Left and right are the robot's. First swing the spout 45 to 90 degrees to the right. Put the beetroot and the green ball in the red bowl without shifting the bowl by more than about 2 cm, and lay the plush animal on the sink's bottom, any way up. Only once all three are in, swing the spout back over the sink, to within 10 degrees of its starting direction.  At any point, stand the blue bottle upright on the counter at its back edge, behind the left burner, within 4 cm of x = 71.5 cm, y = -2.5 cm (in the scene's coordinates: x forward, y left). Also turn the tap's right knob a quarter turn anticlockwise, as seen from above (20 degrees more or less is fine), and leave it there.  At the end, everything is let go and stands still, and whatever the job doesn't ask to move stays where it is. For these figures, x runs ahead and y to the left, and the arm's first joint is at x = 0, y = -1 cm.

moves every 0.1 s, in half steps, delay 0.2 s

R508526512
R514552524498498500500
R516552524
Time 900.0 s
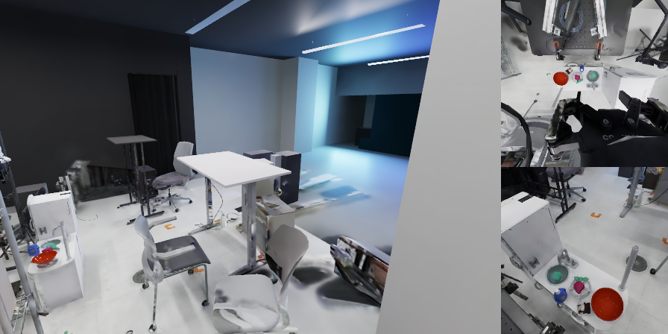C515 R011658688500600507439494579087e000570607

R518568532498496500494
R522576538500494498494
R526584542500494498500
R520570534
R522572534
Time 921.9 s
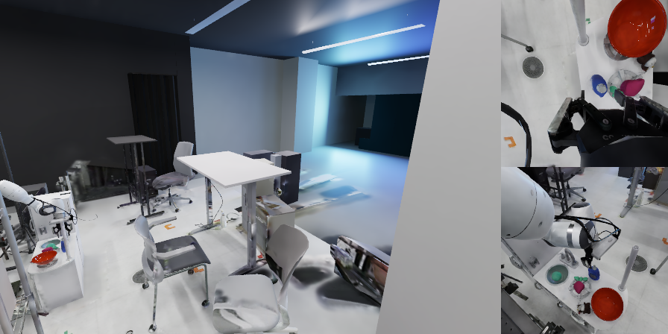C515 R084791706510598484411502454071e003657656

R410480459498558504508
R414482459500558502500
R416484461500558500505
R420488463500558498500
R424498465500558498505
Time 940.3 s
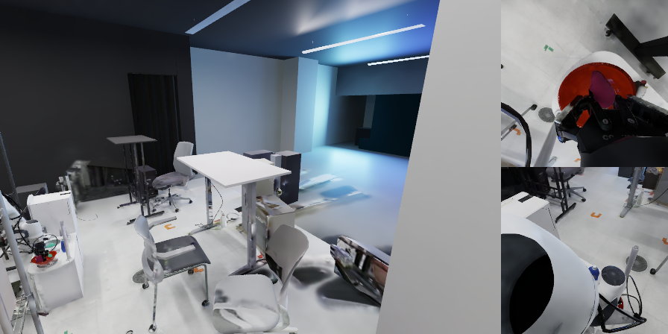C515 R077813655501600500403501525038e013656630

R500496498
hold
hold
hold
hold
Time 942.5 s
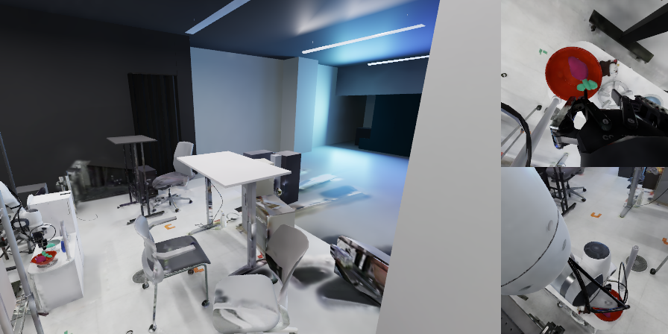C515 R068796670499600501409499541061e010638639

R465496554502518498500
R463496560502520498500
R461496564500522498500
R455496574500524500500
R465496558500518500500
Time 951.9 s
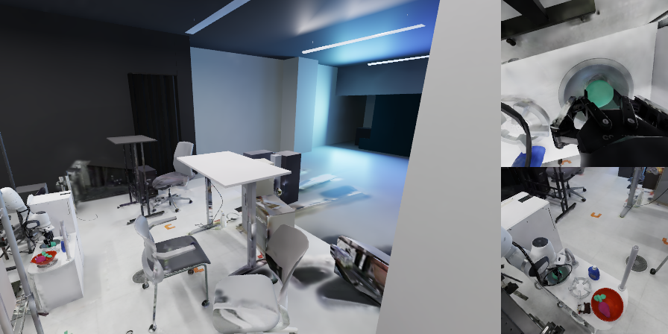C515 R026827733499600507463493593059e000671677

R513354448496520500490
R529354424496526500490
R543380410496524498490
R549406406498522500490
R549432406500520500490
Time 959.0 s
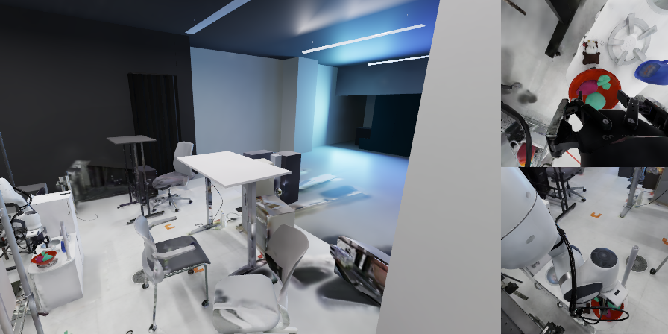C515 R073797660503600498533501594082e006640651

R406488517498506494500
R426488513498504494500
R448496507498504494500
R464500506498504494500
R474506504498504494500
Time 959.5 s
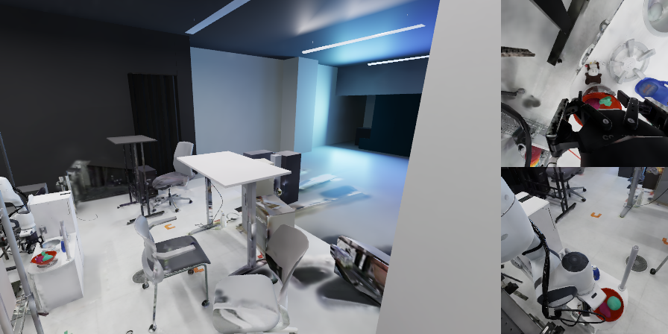C515 R058799664505600497535501593082e003637657

R480510504498502494500
R482514504498502494500
R484516506500502494500
R486516506500502494500
R490516508500502492500
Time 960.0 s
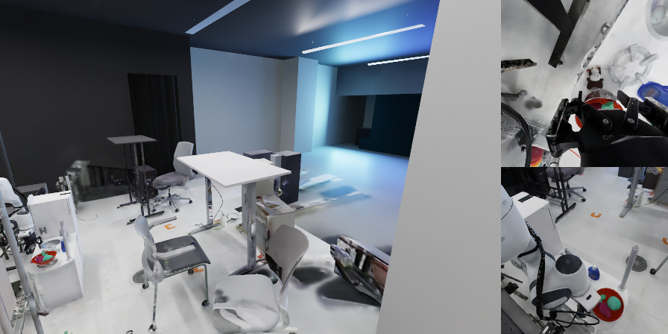C515 R054801664505600496537502593082e002639658

R494516508500502492500
R496510510500502494500
R498506510500502494500
R500502510500502494500
R502498510500500494500
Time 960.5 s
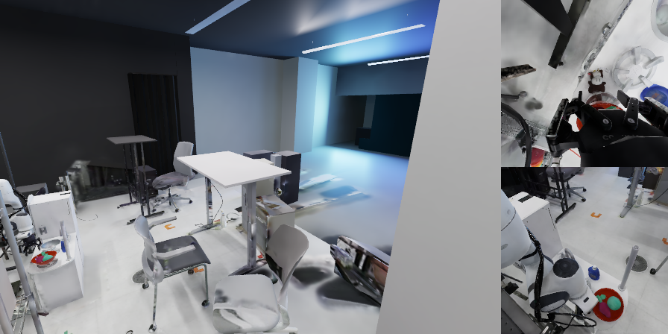C515 R052804663506600495537502593082e002641659

R500498510500500494500
R500498508
R498500508
R496500504
R496500500
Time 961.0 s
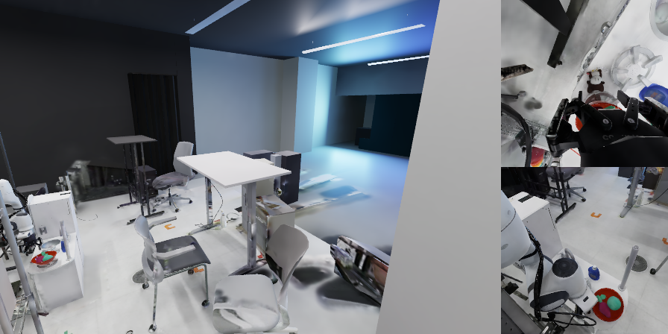C515 R053804664507600495538501593082e002641659

R496498498
R498496496
R498496496
R498496496
R498496496
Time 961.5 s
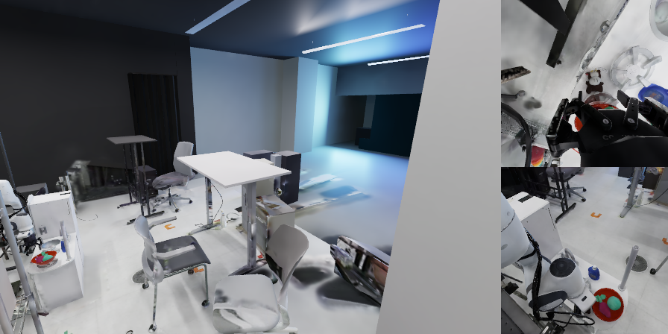C515 R053805665509599495538501593082e001642660

R498496498
R500496498
R500496500
R500496500
R500496500
R500496500
R500496500
R500496500
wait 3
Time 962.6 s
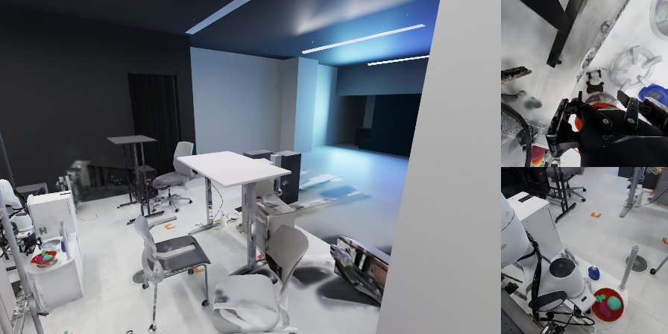C515 R053804665509599495538501593082e001642660

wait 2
R502528498498494502500
R504554498494490506500
R506584496494488506494
R514608496494486506494
R518600496494488502500
R520592496494490500500
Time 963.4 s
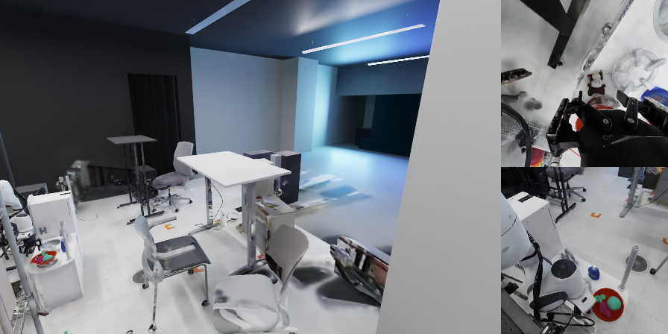C515 R051808664506600495537503593078e001644660

R520582498496490500500
R520562502496492500493
R518546504496492500493
R516534504496494500488
R512526504496494500493
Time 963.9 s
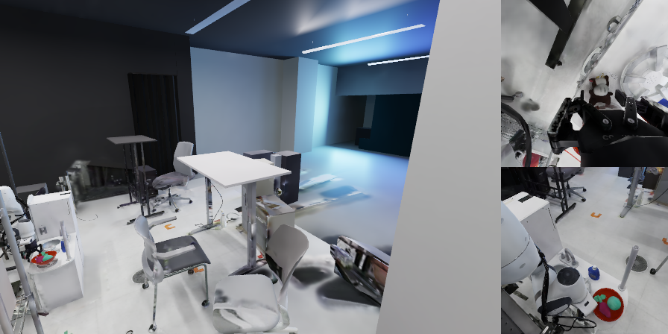C515 R052819663506600494535504594071e002656660

R510524502496494500460
R508522500496494500460
R506520500496494500460
R504516500498498500460
R502510502498500500460
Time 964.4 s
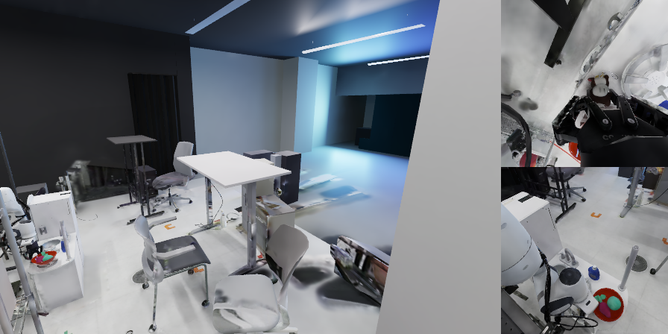C515 R054821664506600493533504594045e001658660

R502506500500500500464
R500506500500500500464
R500506500502502500464
R500506500
R500506500
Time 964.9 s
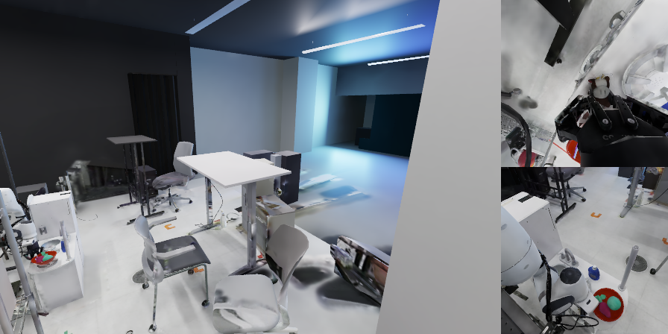C515 R054822664506599492531506595036e000660661

R500506500
R500506500
R490484514
R480464530
R467438560502492500490
R453412584502482502490
R447394599502468504490
R445384601502458506490
R500500500500500500490
R500500500500500500490
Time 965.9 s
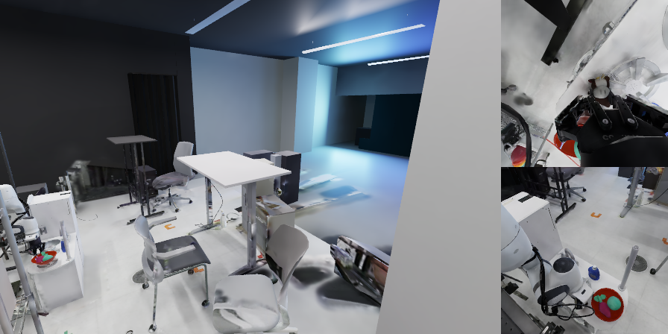C515 R052818673508599492525506597036e000656666

R506506494502506498490
R506504498
hold
hold
hold
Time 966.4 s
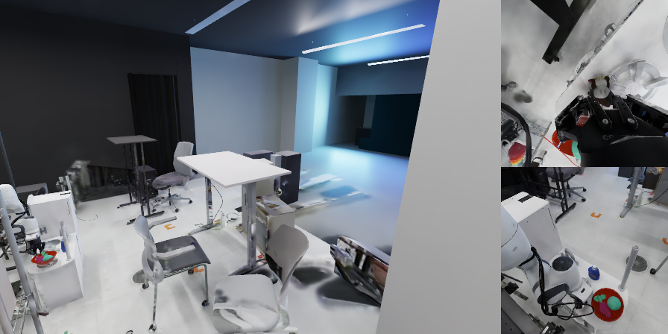C515 R052817674508599491522507597036e000655667

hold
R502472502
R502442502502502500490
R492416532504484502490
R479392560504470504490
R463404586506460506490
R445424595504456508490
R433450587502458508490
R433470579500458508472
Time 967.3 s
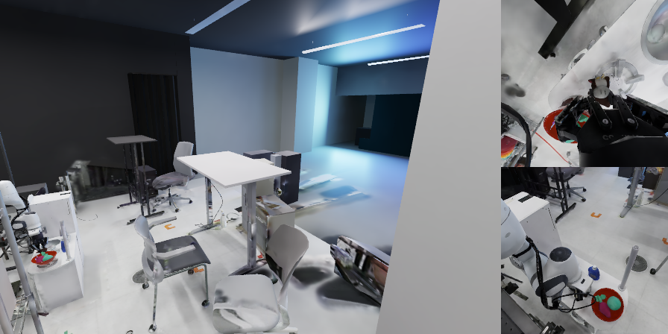C515 R054808682509599495512504599032e000649668

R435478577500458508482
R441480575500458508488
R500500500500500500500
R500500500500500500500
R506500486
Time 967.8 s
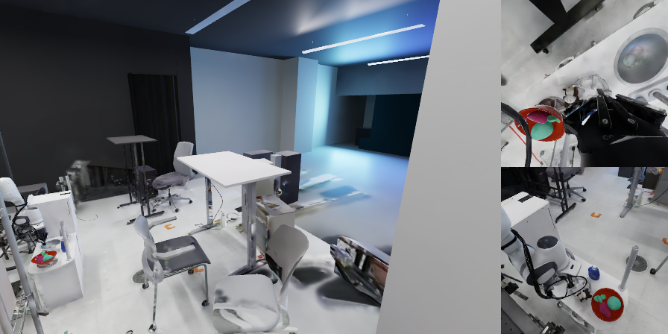C515 R045806699508600499490502599000e000645673

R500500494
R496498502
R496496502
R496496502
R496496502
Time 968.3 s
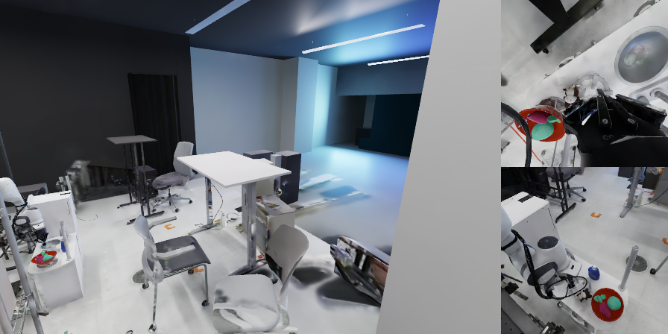C515 R046806697508600498492502600000e000646673

R502472490502506504523
R510448480502516506523
R522440454502526510540
R527438436502532512540
R525444426502532514539
R515454434502528512530
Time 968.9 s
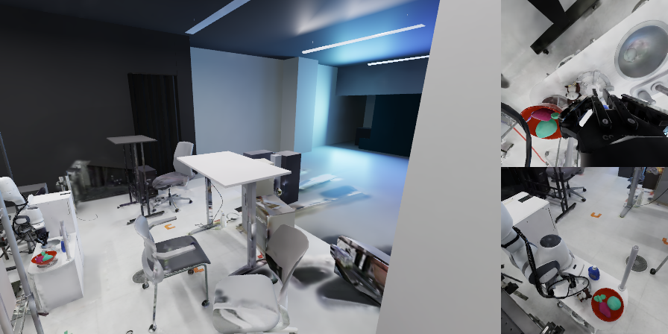C515 R049803695508600499497501600025e000644671

R505464444502524510540
R496472458502520510540
R490478470502518510532
R488480476504516508524
R488480480504514508515
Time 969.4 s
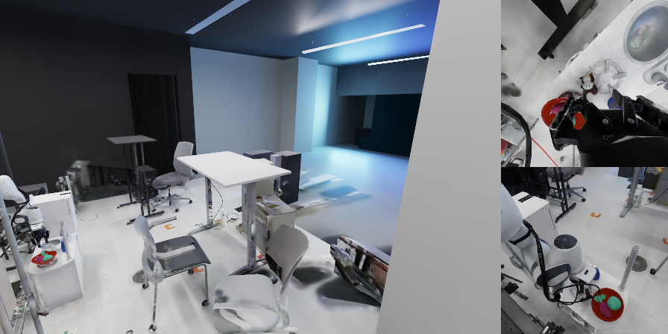C515 R056799684504600498511501599068e000639664

R488480482504514508506
R490480482502512508500
R490478482502512508500
R490478484502512506500
R490480490502510506500
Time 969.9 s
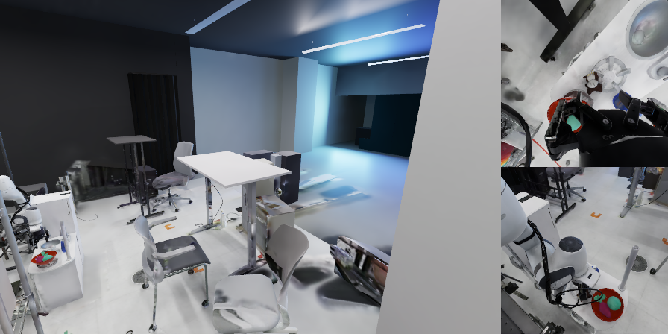C515 R057798681502600499516501599087e000638662

R486482494502508506500
R484482496502506506500
R484482498502506506500
R484482498502506506500
R486484498502506504500
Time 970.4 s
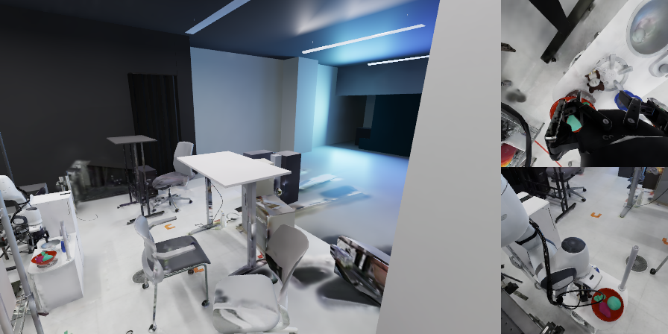C515 R058798679501600499518501598087e000638661

R490486498
R492492498
R496498498
hold
R500504500
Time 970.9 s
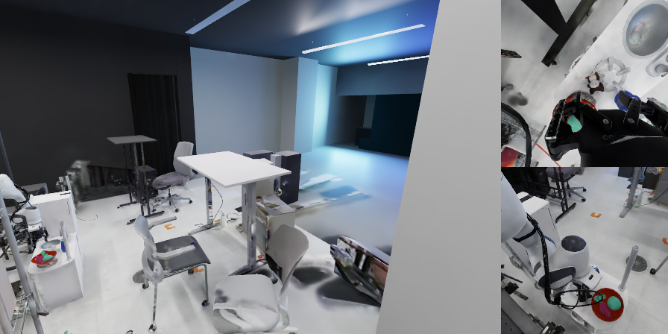C515 R056795679499600500521500598087e000635660

R502504500
R504504500
R504504500
R504504500
R504504500
R504504500
R504504500
R504504500
R504504500
R504504502
R504504502
R504504502
R504504502
R504504502
R506518500502494492495
R508530500506488486495
R508552498510478474488
R508568496512470468491
